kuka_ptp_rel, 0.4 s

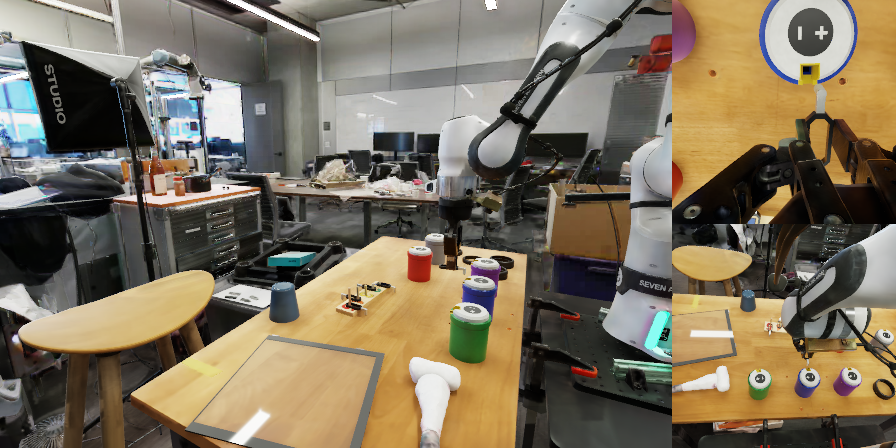R joints 4 -8 -5 -159 0 151 -4, 381 -6 135, -2 1 -100, -3 100 1, 19. Camera 251 832 426, 46 -86 -23, -88 -48 -1

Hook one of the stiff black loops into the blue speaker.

PTP_REL {A1 0.01, A2 0.11, A3 -0.03, A4 -0.12, A5 0.04, A6 0.23, A7 0.15}
GRIP(0.0)
